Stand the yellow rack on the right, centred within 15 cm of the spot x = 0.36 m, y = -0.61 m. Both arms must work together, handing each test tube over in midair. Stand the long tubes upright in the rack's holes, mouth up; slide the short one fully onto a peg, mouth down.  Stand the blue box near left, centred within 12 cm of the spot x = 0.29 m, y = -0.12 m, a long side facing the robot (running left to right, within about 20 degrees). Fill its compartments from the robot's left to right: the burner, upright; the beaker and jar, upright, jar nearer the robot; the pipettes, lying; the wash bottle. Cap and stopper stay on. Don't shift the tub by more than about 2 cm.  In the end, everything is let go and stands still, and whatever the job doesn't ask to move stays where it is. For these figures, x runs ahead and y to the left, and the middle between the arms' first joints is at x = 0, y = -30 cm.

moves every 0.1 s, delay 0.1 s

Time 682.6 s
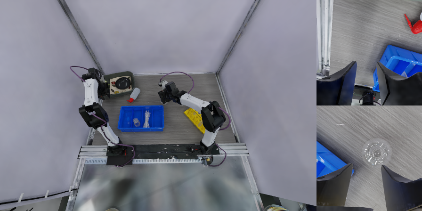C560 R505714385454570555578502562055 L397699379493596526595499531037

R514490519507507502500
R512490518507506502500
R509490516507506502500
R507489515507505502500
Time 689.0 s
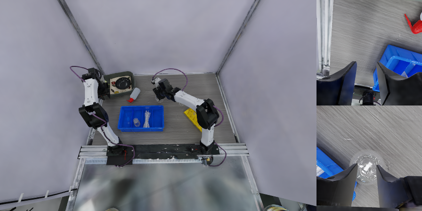C560 R493708389451567556572494569035 L397699379493596525595499531037

R461463486505491500490
R458465486506493501490
R470473489505495501490
R472476490504498501490
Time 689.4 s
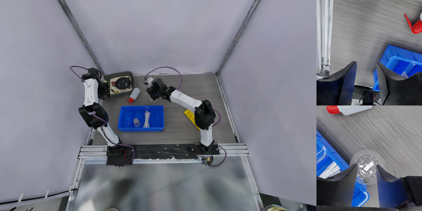C560 R480700384446565553564492576035 L397699379493596525595499531037

R473477490504500501490
R466473488505500502490
R471474490505500503490
R470476484503500504490
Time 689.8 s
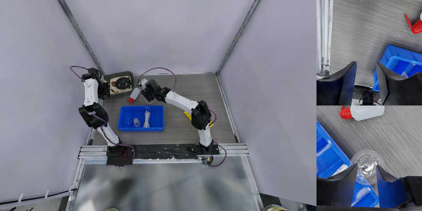C560 R471699379445565552561490579035 L397699379493596525595499531037

R471479484503500504490
R467479483502500504490
R472480485502500504490
R471481481501499504490
